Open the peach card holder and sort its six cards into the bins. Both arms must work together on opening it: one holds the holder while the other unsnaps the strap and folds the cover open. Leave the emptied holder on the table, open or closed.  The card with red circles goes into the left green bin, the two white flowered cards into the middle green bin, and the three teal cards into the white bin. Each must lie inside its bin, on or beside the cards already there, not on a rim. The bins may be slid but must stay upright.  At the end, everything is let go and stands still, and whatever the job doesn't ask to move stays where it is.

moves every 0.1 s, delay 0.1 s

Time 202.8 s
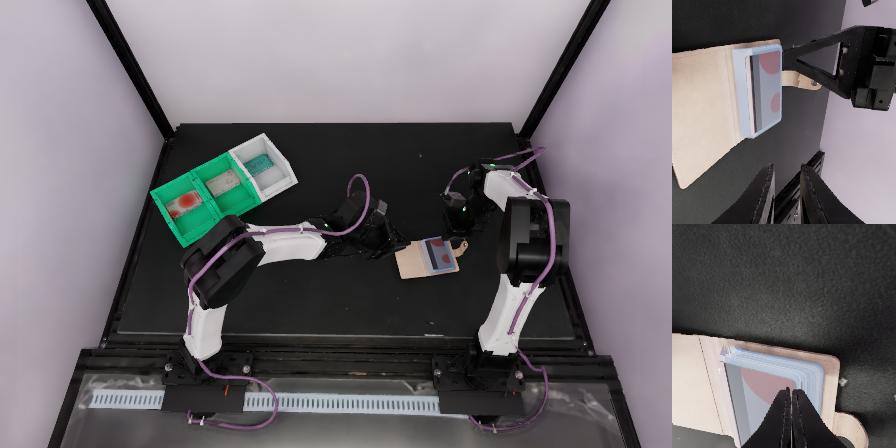C559 R566731375467594495594533511000 L539712361586551510550414509013

R502511494 L500498500
R502507497 L500498500
R501505498 L501498500
R501505498
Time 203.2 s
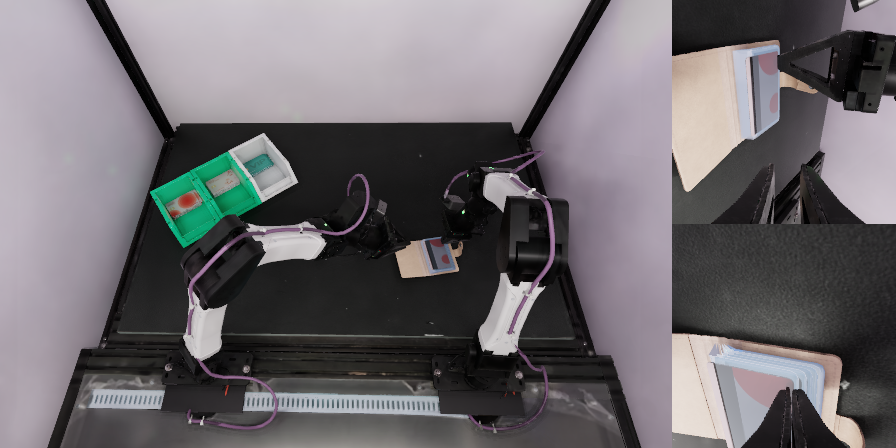C559 R566732374467594493593534511000 L539712361586551511550414509013

R501505498 L501498500
R501504498 L500498500
R501504498
R501504498
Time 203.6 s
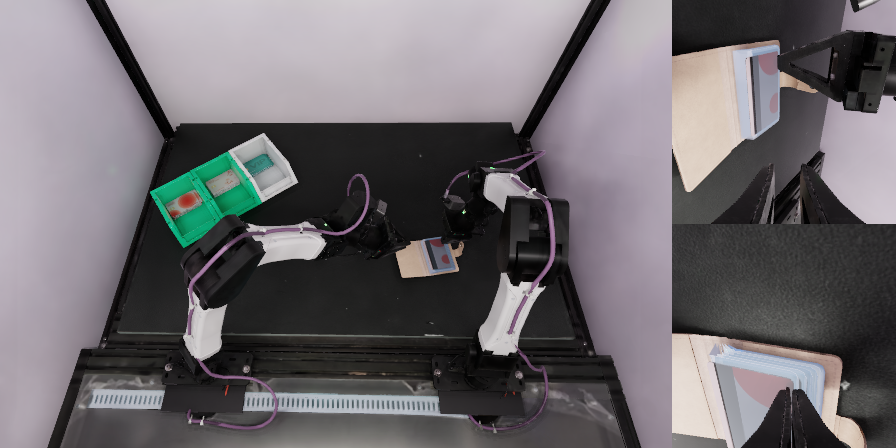C559 R566732374466594494593535511000 L539712361586551511550414509013

R501504498
R501504498
R501504498
R501504498
R501504498
R502504498
R498504498499498499500 L506512501
R494503498 L512524502
R491503498499496499500 L518535504
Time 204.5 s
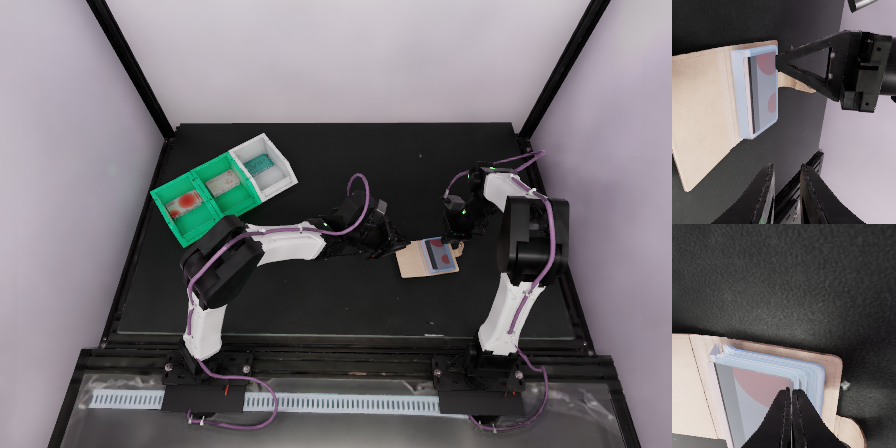C559 R566732374466594494593535511000 L539712362586550511549413509013

R490502499499496499500 L522544504
R489502499499496499500 L519541504
R489502499499496499500 L519532502
R490502499499496499500 L520521501502500498500
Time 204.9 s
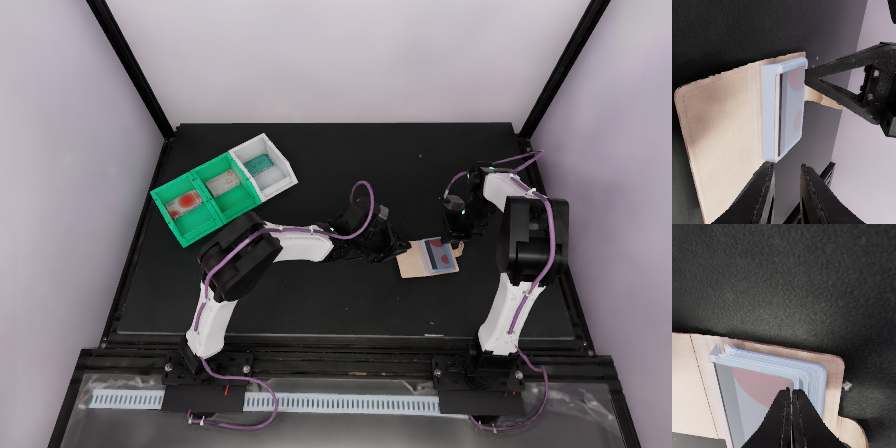C559 R566732374466594493593535512000 L541723363584553511552415512013

R491502499499497499500 L521518501503501497500
R492502499499497499500 L517518499
R493502499499497499500 L514520498
R493502499499497499500 L514519498
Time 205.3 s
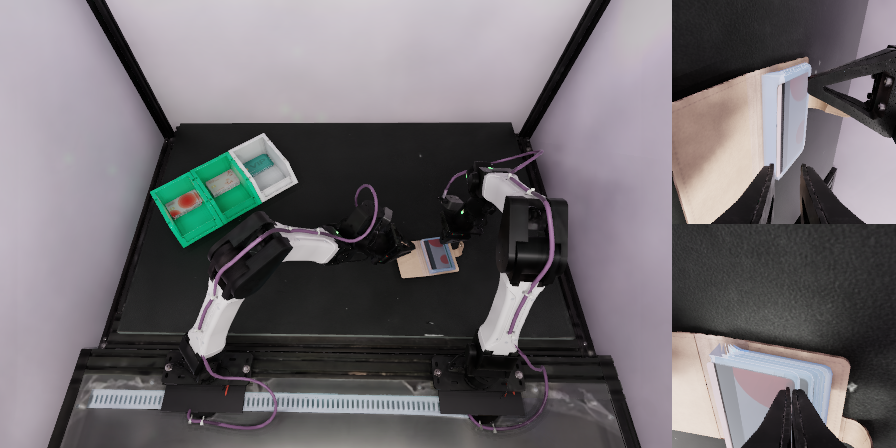C559 R565732374466594493593535512000 L544726364585551512550414510013

R493502499499497499500 L514517498
R493502499499497499500 L515518498
R493502499499497499500 L514519497
R493502499499497499500 L514520497
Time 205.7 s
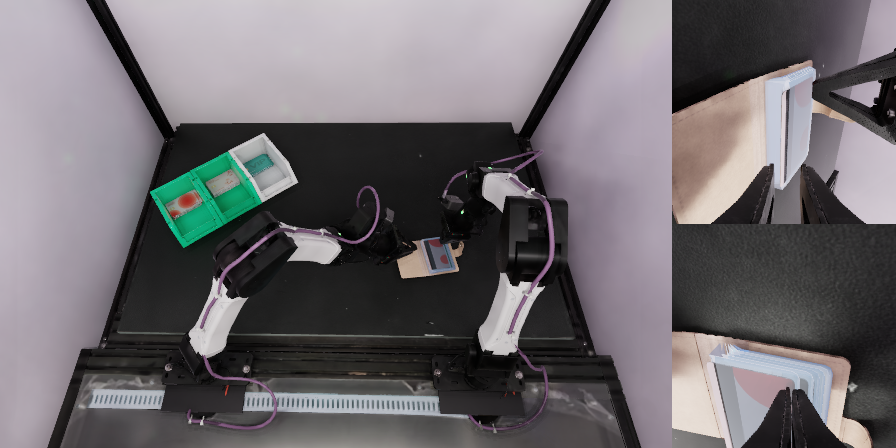C559 R565732374466594493593535512000 L546727365585550513549414510013

R493502499499497499500 L513519496
R493502499499497499500 L511516496
R493502499499497499500 L510514496
R493502499499497499500 L509512496
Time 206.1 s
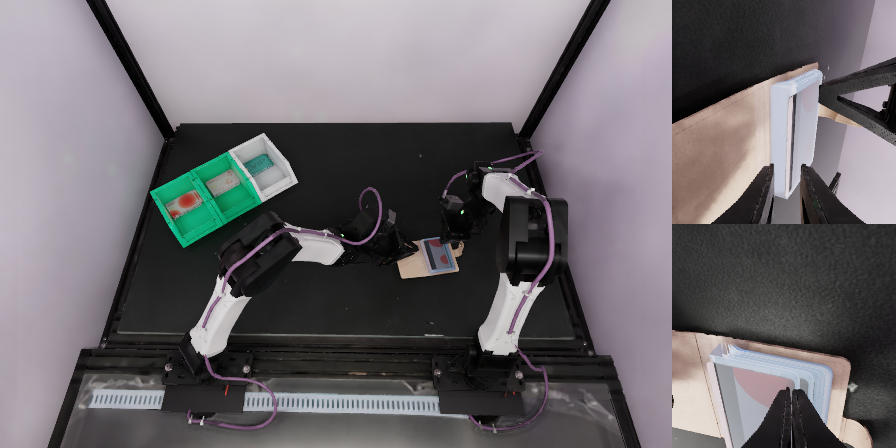C559 R565732374466594493593535512000 L547729365585551513550414510013

R493502499499497499500 L509512496
R493502499499497499500 L509513495
R493502499499497499500 L507512495
R493502499499497499500 L504508497
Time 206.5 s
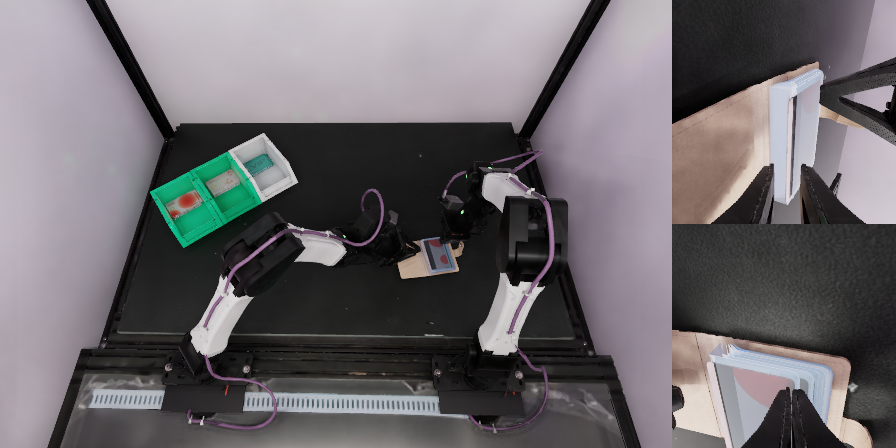C559 R565732374466594493593535512000 L549732364586551512550414509013

R493502499499497499500 L501502500
R493502499499497499500 L501497502
R493502499499497499500 L500497502
R493502499499497499500 L499499501
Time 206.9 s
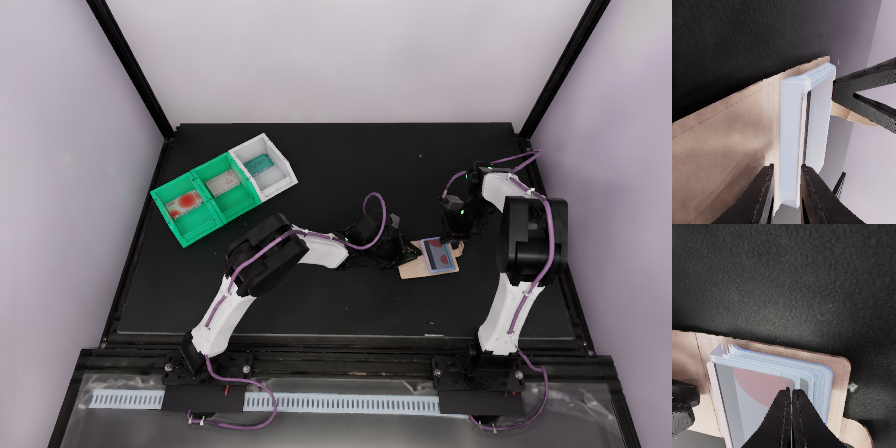C559 R565732374466594493593535512000 L549732364586550512549414509013

R493502499499497499500
R493502499499497499500
R496502499499497499500 L503499501
R499502500499497499500 L506499502
R499502500499497499500 L509499502
R499502500 L510504500
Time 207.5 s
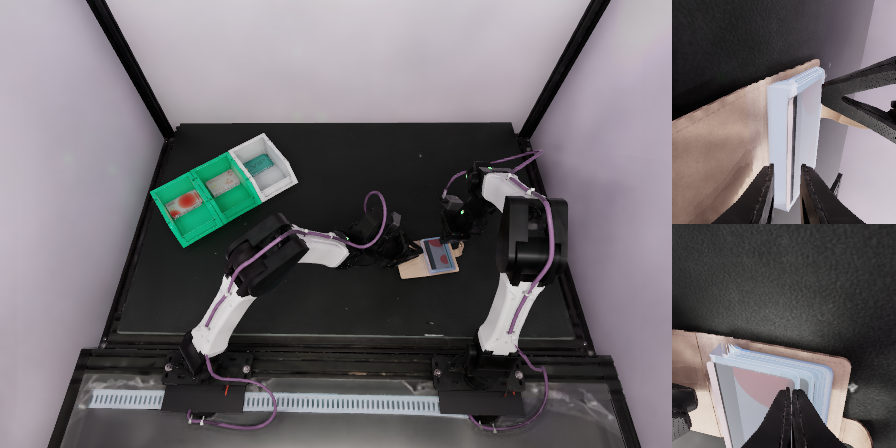C559 R565732374466594493593535513000 L551730365587548513547412507013

R499502500 L505509497498499503500
R499502500 L502515495497500504500
R499502500 L500517494497500504500
R499502500 L499516495497500504500
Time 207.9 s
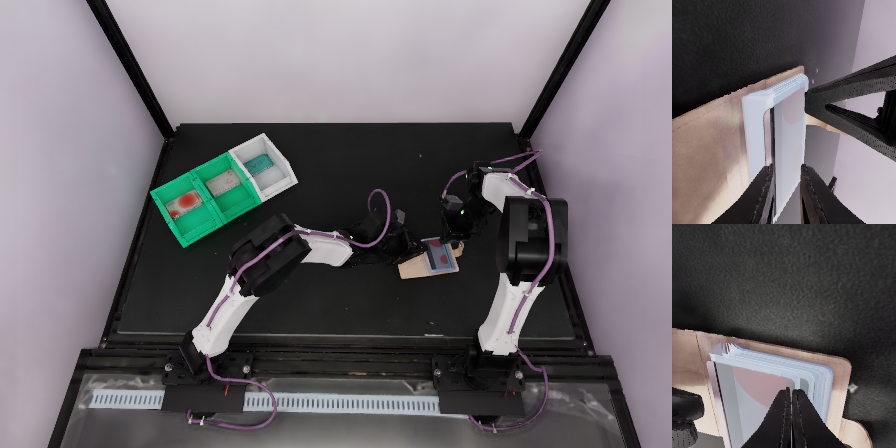C559 R565732374466594493593535514000 L553730366587548513547412508013

R499502500 L499513496498500503500
R499502500 L499510496498500503500
R499502500 L500507495498501502500
R499502500 L501507496
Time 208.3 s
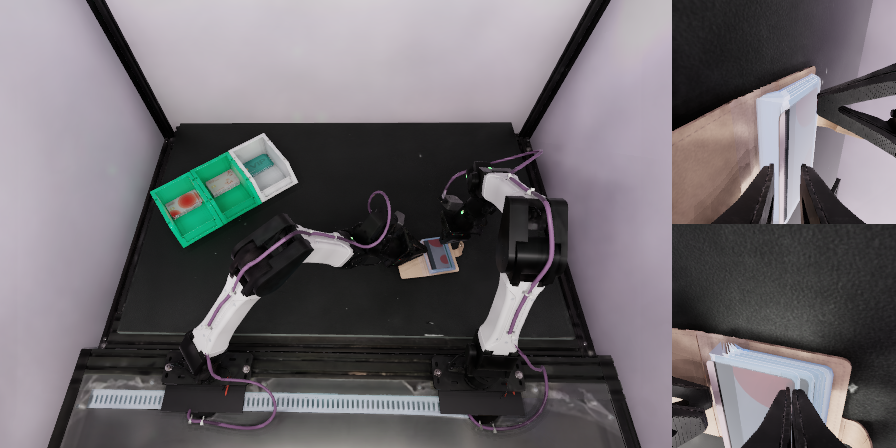C559 R565732374466594493593535514000 L553732366586548513548413508013

R499502500 L503506496498501502500
R499502500 L504506497
R499502500 L504506496498500503500
R499502500 L502507496498500503500
R499502500 L500507496498500503500
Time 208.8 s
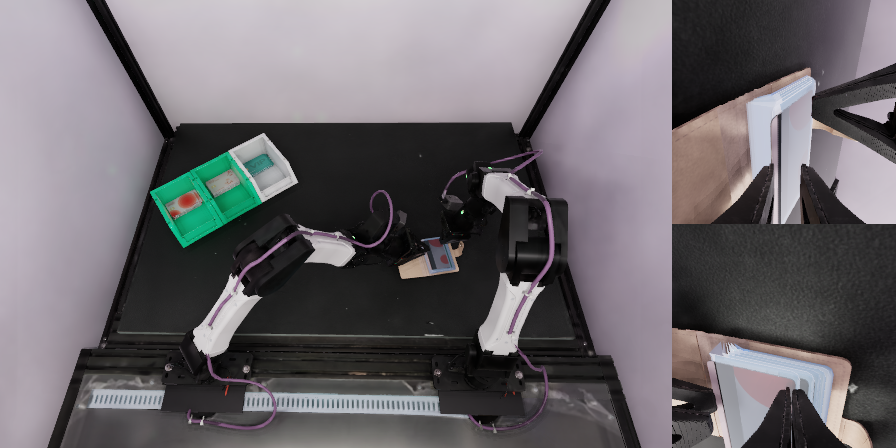C559 R565732374466594493593535514000 L554731366587548513548413509013

R499502500 L500507495
R499502500 L500507495
R499502500 L500507495
R499502500 L500507495
R499502500 L500507496
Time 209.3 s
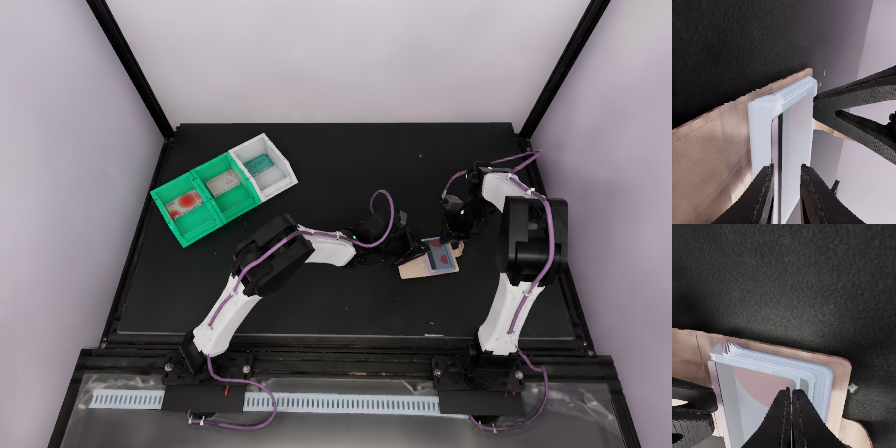C559 R565732374466594493593535514000 L554731366586549513548413509013

R499502500 L500506496
R499502500 L500506496
R499502500 L500505496
R499502500 L500505496
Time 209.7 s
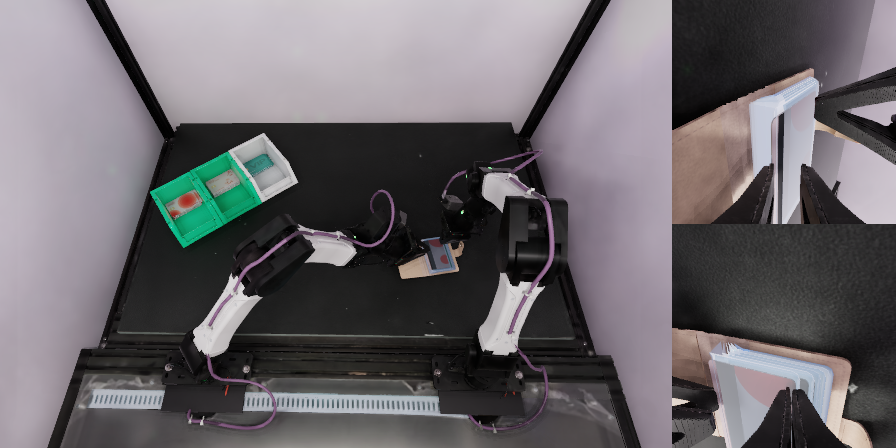C559 R565732374466594493593535514000 L555732366586549513549413509013

R499502500 L500505497
R499502500 L500505497
R499502500 L500505497
R499502500 L499505497
R499502500 L499505497
R499502500 L499505497
R499502500 L499505497
R498502500 L499505497
R498502500 L497503497
R499502499 L494502497
R499502500 L493504496
R499502499 L493506496
R498502500 L493506496
R498502500 L493506496
R499502500 L493506496
R499502500 L493506496
R498502499 L494506496
R498502500 L495504497
R499502500 L499495504
